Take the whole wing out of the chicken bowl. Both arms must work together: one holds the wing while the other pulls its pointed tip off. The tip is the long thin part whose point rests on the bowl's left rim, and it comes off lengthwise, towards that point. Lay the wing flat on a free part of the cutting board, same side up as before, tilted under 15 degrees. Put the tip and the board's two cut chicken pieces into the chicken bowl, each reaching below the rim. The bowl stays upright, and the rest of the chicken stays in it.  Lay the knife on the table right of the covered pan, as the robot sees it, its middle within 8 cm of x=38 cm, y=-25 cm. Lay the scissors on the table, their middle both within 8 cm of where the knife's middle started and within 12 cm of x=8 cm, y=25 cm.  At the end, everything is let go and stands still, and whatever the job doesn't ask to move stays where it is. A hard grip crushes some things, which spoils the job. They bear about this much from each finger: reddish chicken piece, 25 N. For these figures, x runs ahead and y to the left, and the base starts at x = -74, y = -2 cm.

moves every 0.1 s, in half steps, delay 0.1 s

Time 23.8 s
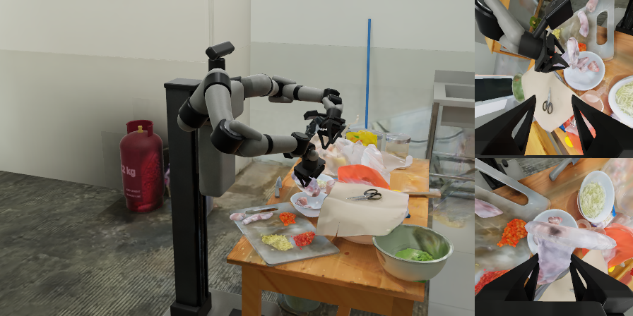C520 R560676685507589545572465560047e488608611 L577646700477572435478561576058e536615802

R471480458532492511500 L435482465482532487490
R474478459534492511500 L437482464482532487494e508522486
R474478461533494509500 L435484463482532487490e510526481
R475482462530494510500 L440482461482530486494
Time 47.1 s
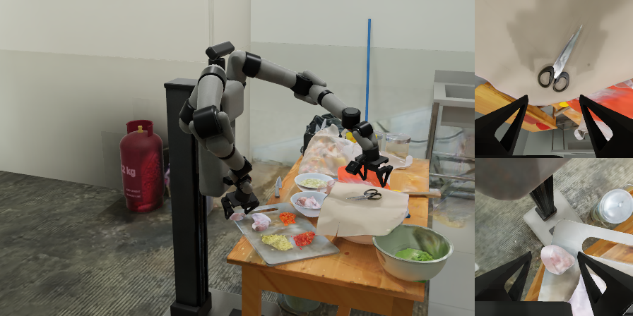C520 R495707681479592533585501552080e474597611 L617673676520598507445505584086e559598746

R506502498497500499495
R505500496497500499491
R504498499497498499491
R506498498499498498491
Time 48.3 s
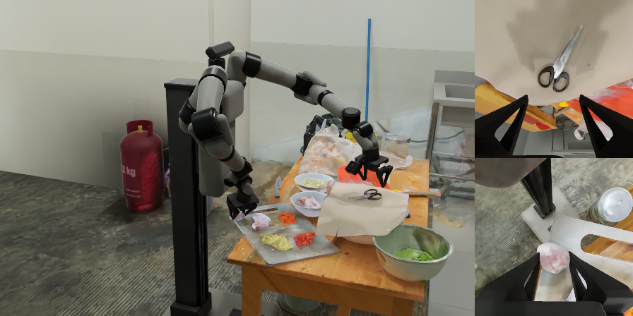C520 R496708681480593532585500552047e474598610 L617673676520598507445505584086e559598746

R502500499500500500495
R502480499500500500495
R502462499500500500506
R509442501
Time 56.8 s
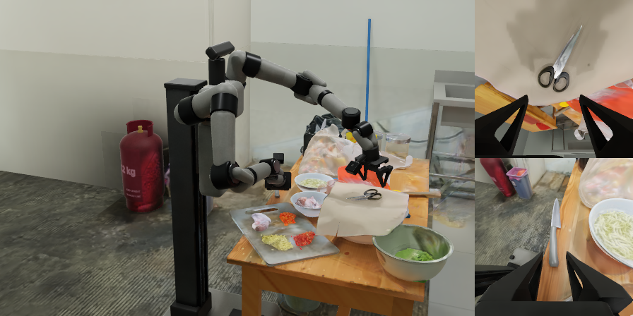C520 R537700733507562578600500492040e486644625 L617673676520598507445505584086e559598746

R501496502
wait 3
R502520516500498500500 L504522499
R504542533500494500500 L507542495500502500500
R501546540 L503554497
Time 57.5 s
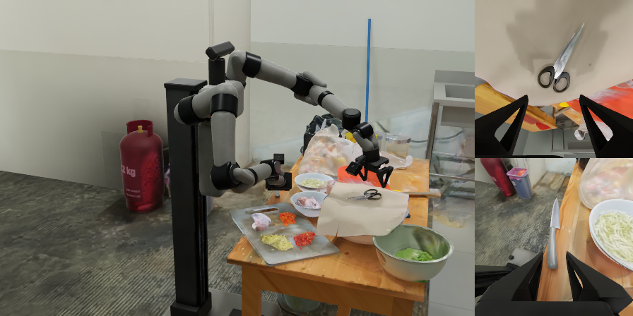C520 R538702735506562578600499493040e487645627 L618675676521598508445505584086e559599745

R499532541 L499552496
R499516530 L500534496
R495510521 L499520496
R494510513 L501512497
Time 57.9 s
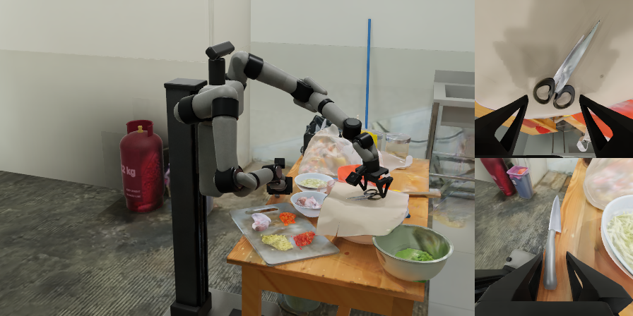C520 R539708741505561579600499494040e489650633 L618683676520598508446505584086e559603743

R494510511 L502510499
R492508507500500500495 L500508500500502500495
R493504505500500500495 L499504498500502500495
R494502502498500501491 L502502499499500498491
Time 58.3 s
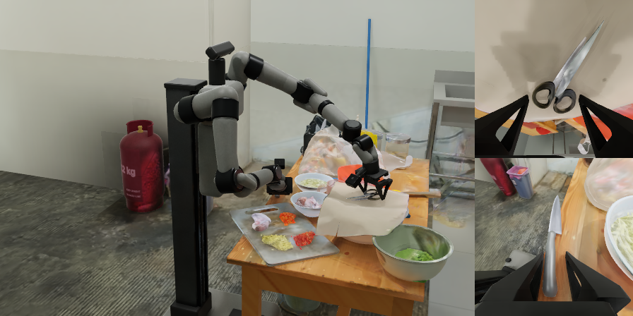C520 R539709742505561579600499494036e490651634 L618685675520598507446505584083e559604743

R494502502498500501491 L502502499499500498491
R494502502500500500491 L502502499499500498491
R496502500500500500491 L500500500500500500491
R497502499498500501491 L500500500500500500491
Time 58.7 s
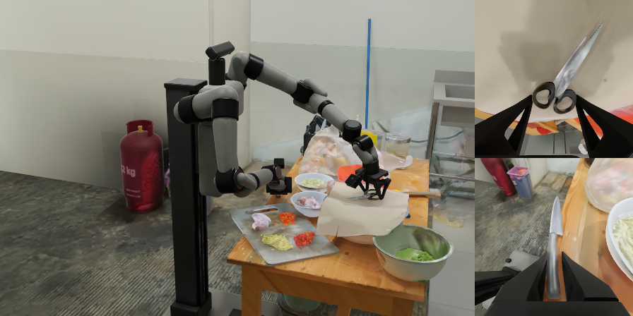C520 R538709743505561579600499495022e490651634 L618685675520598507446505584070e559604743

R497502499498500501491 L500500500500500500491
R497502499501500502495 L500500500500500500495
R497502499501500502495 L500500500500500500495
R497484499500500500495 L500482500500500500495
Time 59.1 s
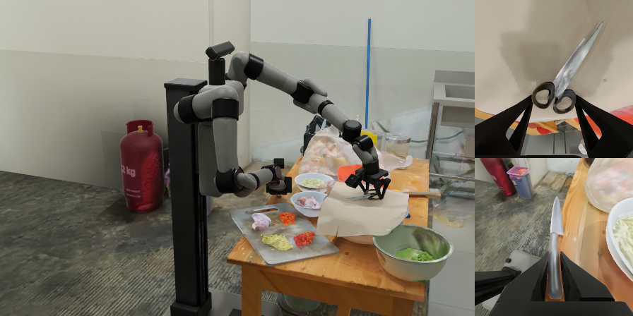C520 R538709743505561579600499495020e490651634 L618685675520598507446505584069e559604743

R499468498500500500505 L500464500500500500505
R500446500 L495442504
R504430500 L494428511
R503430501 L492434514
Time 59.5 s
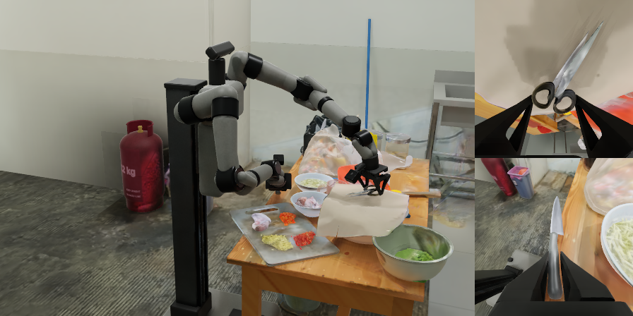C520 R538703742505562578600500495020e490649633 L617679675520598506447506585069e559601745

R502438499 L494446517
R502464499 L494470511
R503482501 L498484507
R504496500 L497494503
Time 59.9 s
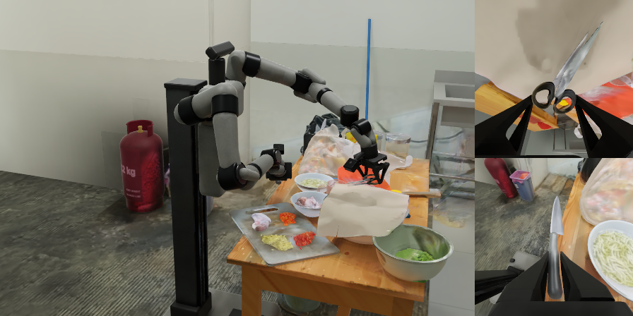C520 R538694743505562579600499495020e492646631 L616671677521598506447506584069e559596748

R503496501 L496494501
R503496501 L496494501
R502496499 L498494501
L500494500
L500496500
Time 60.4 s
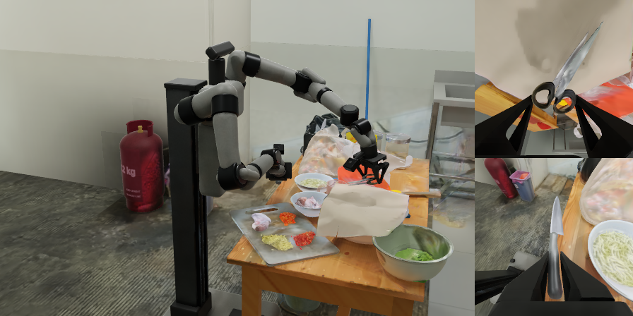C520 R538694743505561579600499495020e492646631 L615670677521598507447505584069e559596749

R503496501
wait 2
R523490481500506500500
R544484459500510500500
R538490464497508499500
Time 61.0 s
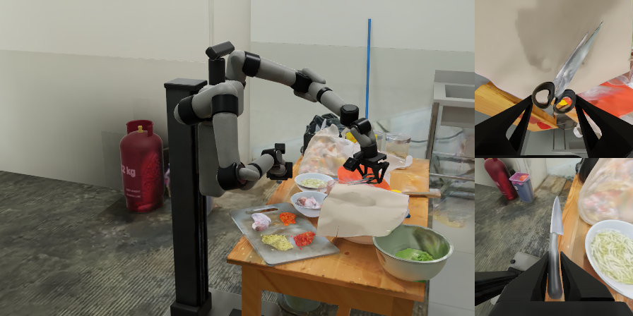C520 R540692741506561579600500492020e491646630 L615670677521598507447505584069e559596749

R531494464498508501500
R534486461501508502500
R552484446500512500500
R533492464498506501500
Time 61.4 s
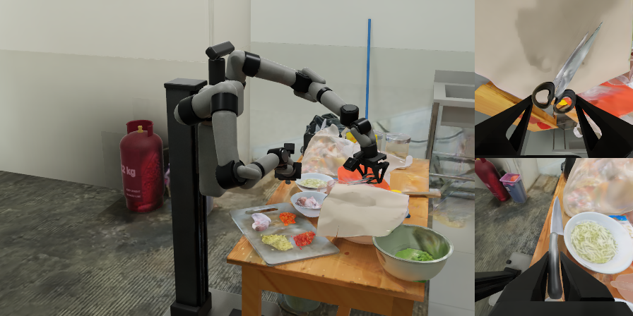C520 R549690732513561578599499484020e490643627 L615670677521598507446505584069e559596749

R521488466500506500500
R523484453501510502500
R536484433500514500500
R524494457500508500500
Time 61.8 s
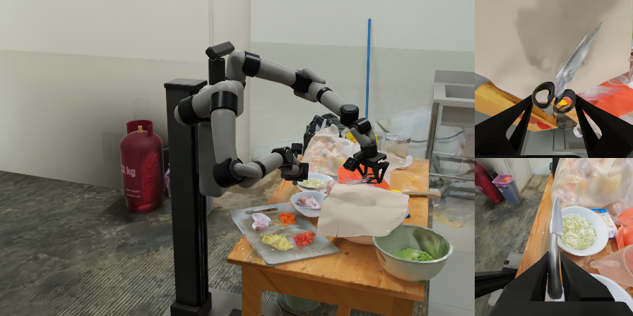C520 R555687723518561577597500478020e489640623 L615670677521598507446505584069e559596749

R509492456500506500500
R503486445500508500500
R509488422498512501500
R504496449498508501500
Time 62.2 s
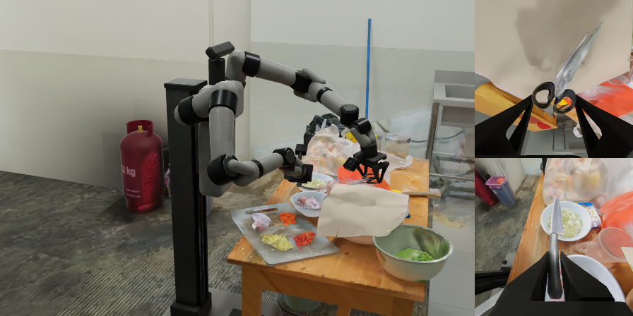C520 R558685713523561576596500471020e484636618 L615670677521598507446505584069e559596749

R499494451500508500500
R496486444502510499500
R500488421499514498500
R498500445498510501500
